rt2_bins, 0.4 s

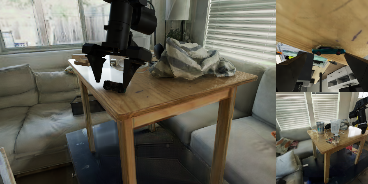R 350 -70 30, -32 -11 -94, 28 -96 1, 86. Camera 108 -440 182, 62 68 -39, 74 -68 -1

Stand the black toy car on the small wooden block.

0 129 128 127 126 139 132 0
